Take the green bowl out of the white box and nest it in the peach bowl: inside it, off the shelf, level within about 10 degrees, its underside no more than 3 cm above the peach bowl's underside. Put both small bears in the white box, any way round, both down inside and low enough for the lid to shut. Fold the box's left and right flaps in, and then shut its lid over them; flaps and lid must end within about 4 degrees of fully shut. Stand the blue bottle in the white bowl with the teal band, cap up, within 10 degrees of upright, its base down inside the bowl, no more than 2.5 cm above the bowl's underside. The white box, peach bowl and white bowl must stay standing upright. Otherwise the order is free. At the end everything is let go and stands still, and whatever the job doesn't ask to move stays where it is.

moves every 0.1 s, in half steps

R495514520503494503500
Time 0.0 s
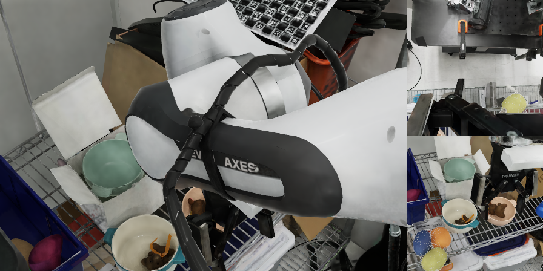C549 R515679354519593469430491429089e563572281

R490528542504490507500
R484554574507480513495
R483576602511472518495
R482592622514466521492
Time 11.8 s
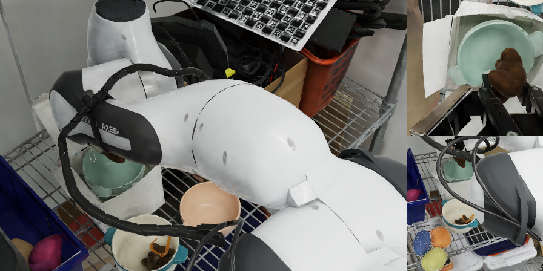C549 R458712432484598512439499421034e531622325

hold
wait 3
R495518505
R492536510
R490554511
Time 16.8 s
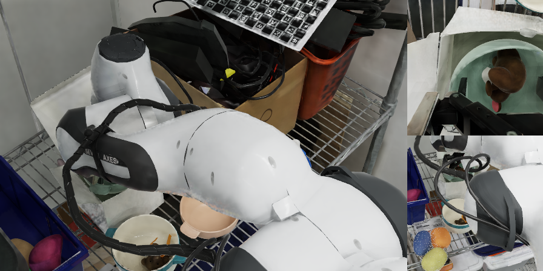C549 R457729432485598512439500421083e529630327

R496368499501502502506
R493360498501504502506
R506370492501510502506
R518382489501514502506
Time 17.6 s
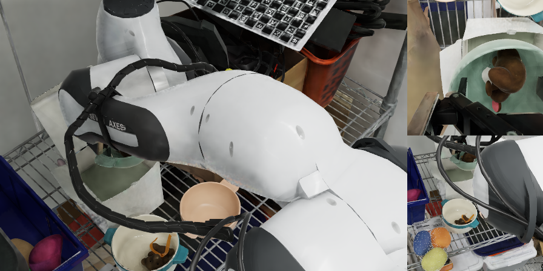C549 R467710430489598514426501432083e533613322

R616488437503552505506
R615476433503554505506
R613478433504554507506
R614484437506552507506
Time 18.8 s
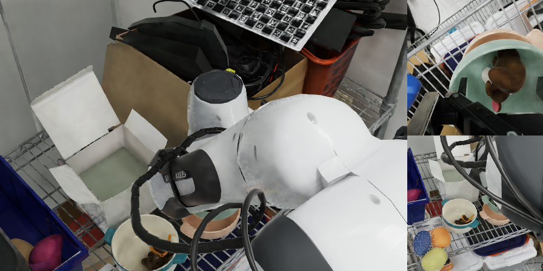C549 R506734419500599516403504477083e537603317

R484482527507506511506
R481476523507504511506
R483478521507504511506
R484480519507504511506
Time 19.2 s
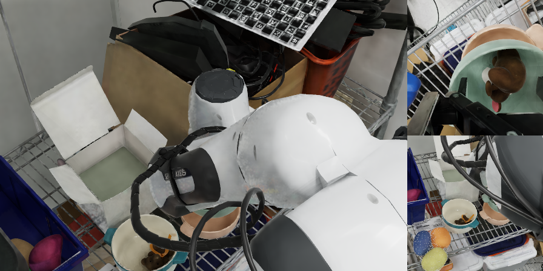C549 R505733421499598518402503478083e537604317

R488484516506502509506
R492488508503500505506
R497492503501500504506
R498494499501498502506
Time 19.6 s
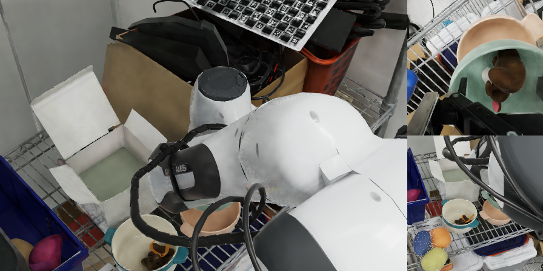C549 R504732423496598520402500480083e537604318

R499494496500498500506
R501496496500498500506
R501496496500498500506
R503498495500498500506
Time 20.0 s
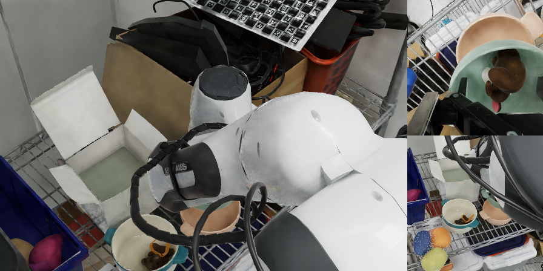C549 R503731423496598520402500479083e538603318

R502498493499500498506
R502500493499500498506
R502500493499500498506
R503500495499500498506
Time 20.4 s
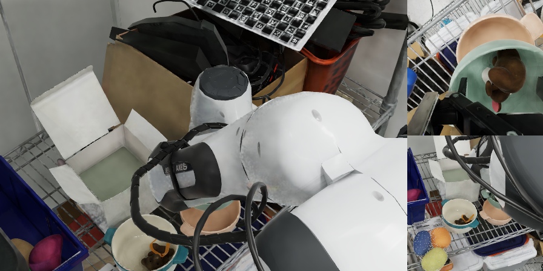C549 R503731423496598520402500479083e538603318

R501500496500500500506
R501500498500500500506
R499500498500500500506
R500500500500500500506
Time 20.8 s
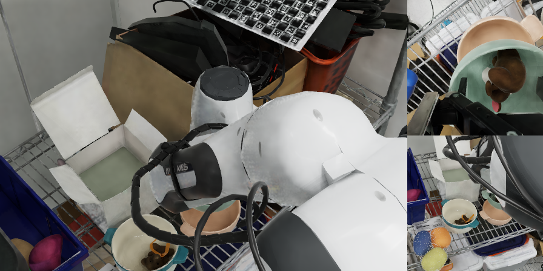C549 R504731422496598520402500479083e538603318

R498500501500500500506
R500500500500500500506
R501500502500500500506
R499518502500500500506
R497534503500500500506
R497550503500500500506
R497564505502500499506
R498570509502500499506
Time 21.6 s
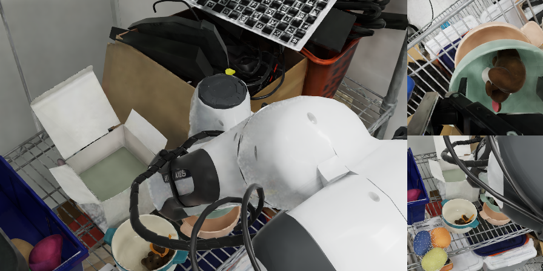C549 R503735420496598519402500478083e537604318

R499570513502502499506
R501562510501502502506
R501552510501502502506
R497538513501502502506
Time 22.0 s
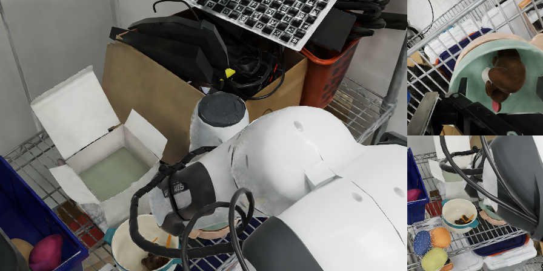C549 R504743419497598519402501478083e536608320

R498526515501502502506
R496518517501502502481
R496516517501502504481
R494516518501502504481
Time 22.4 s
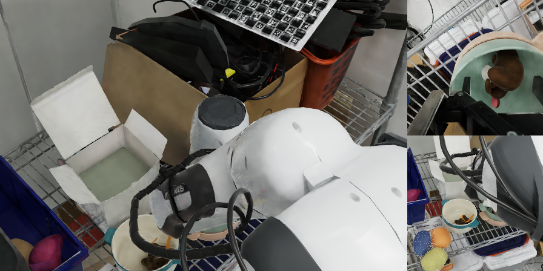C549 R504743419497598519402501479071e536609320

R496516517501500502489
R498516515
R497514513
R500500500
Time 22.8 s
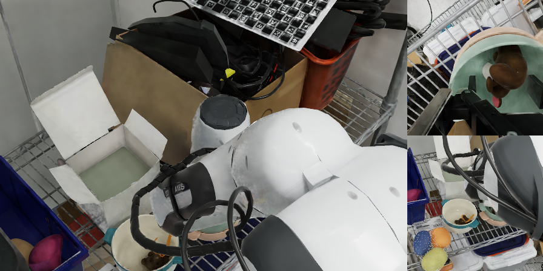C549 R504745421496598519402500479064e536610322

R500500500
R501496498
R501494498
R501496498
R501496496
R498496486500500500492
R496498478500500500492
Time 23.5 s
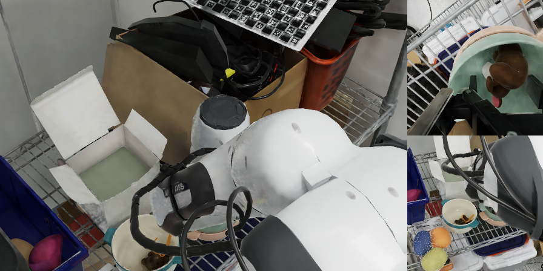C549 R504745421496598520402500479059e536611322

R498498478500500500460
R501498479500500500460
R504496483499500498460
R506494484499502498460
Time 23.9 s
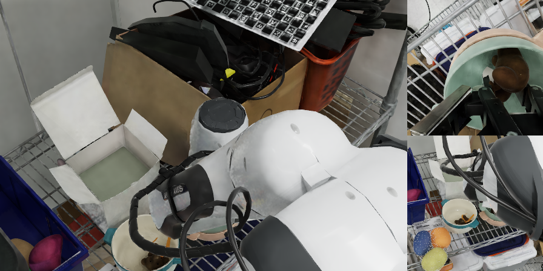C549 R503746420495598520402500478032e535611322

R504494484499502498466
R504494484499502498469
R505492486499502498469
R505492486499502498469
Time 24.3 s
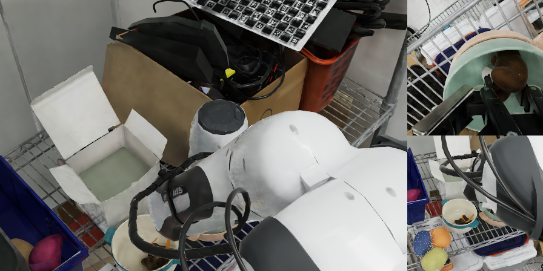C549 R503746419496598519402500478031e535610322

R506490490
R504490493
R503492497
R502494499
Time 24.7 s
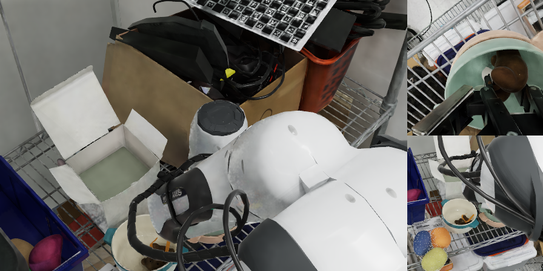C549 R503745418496598519402501479031e535609321

hold
hold
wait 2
R502482499
R503464497
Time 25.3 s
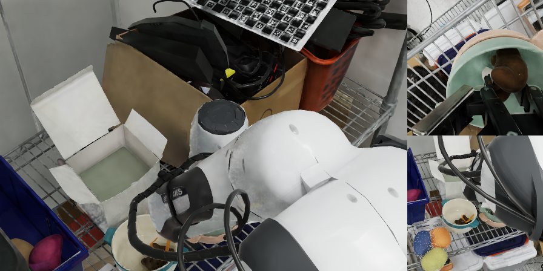C549 R504744418496598520402500480031e535608320

R505438497
R507418496
R498402494496494501490
R490394494497492503490
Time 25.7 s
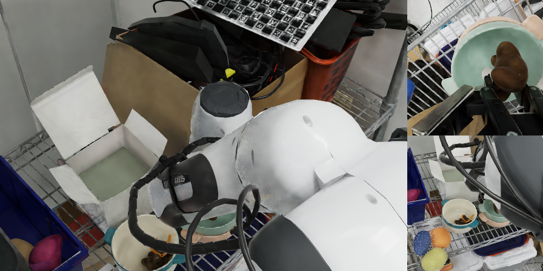C549 R503733420495598521402499480031e537603317

R462392495495484505490
R437396496495478505490
R415404499496472507490
R403410507496470509490
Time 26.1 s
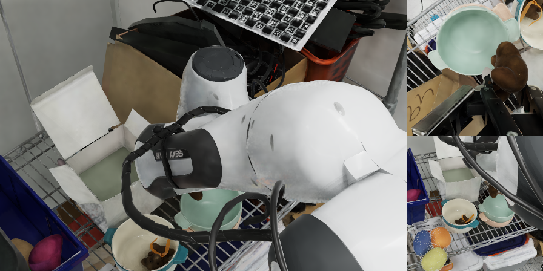C549 R494717420489597520404495473031e540597313

R390434522497468511490
R383456536495466514490
R372496556496464516490
R362530575494464518490
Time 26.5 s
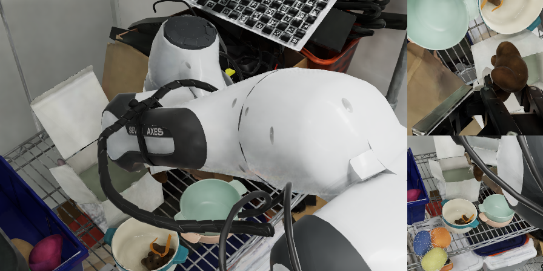C549 R477708421480596517410489459031e539598314

R370554581496466517490
R380568581496468516490
R406560568497474513490
R426544556497480513490
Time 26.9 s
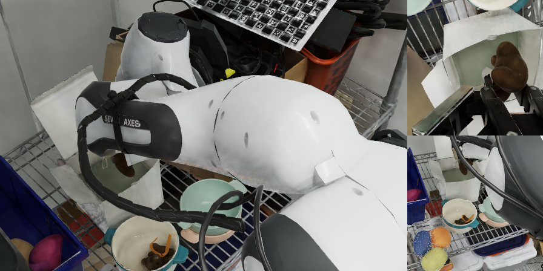C549 R462715428473595513417483447030e536611322

R451526542497486511490
R471512532496490509490
R486506524498494507490
R492506519497494505490
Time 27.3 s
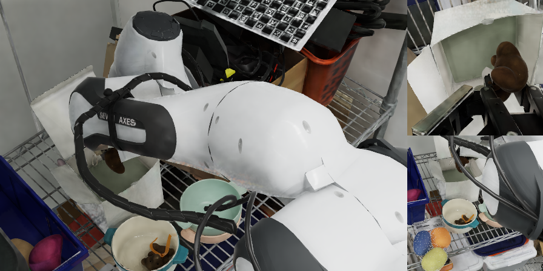C549 R458716431470595512419482445031e534618325

R495508514497494503490
R495510512497494503490
R495508514
R495504514
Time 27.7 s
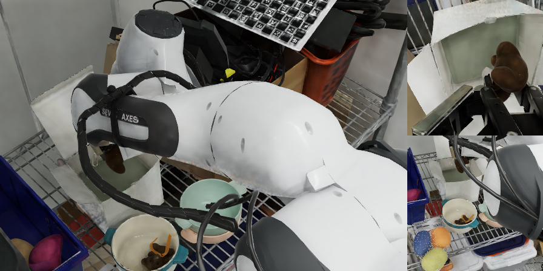C549 R457717432469595510420480443030e535620327

R496500509
R495496503
R496494499
R499494496
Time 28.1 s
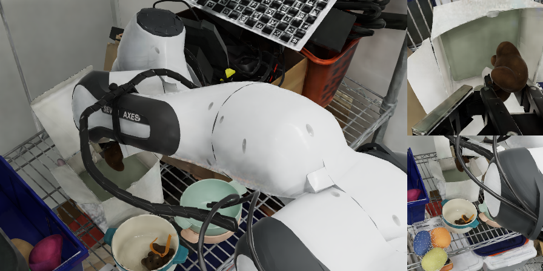C549 R457717433468594510421479443030e535621328

R501498496
R503500497
R503500497
R503500497
R503500497
R503500497
R503500497
R497514505
R490530511
R488544516
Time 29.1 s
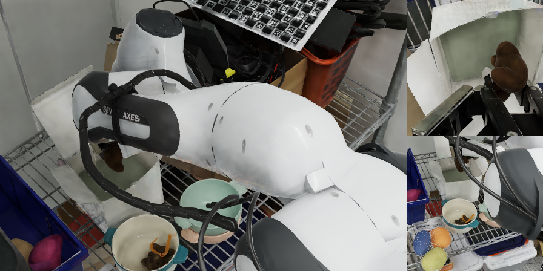C549 R456718433468594510421479443030e535622328

R483556521500498500490
R485558521
R489556520
R491550515
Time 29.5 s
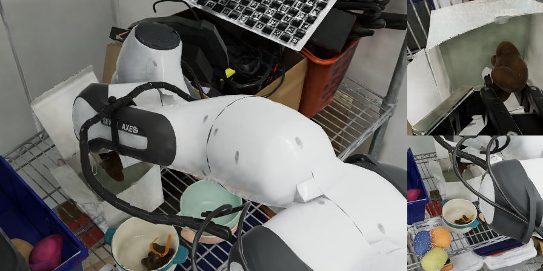C549 R456726433469595508421479443030e534628329

R494544510
R494528510
R493514512507500502490
R489504515507500504517
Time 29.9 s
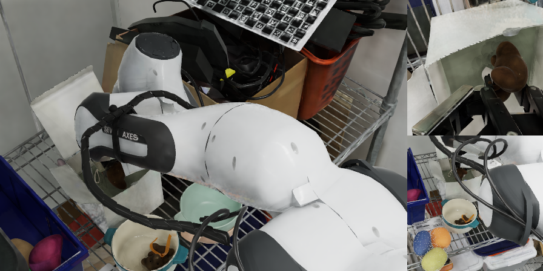C549 R456731432470595507421479443030e533631330

R490502517507500504517
R491502515507500504517
R491502515507500504510
R493504512
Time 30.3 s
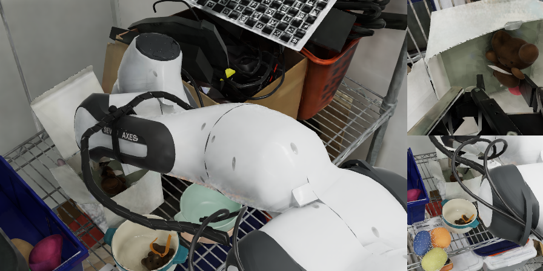C549 R456730434469595509421479442047e533631330

R496506507
R497504505
hold
hold
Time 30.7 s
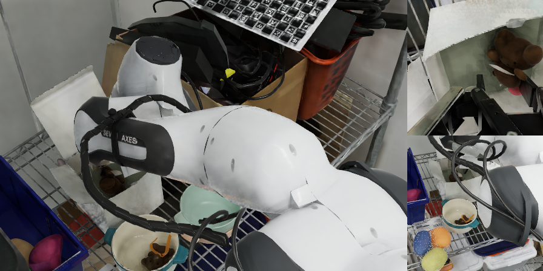C549 R455731434468594510421480442047e533632330

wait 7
R504502501502502493500
R509502504507504486500
R518504512516506473500
R525506518523508461500
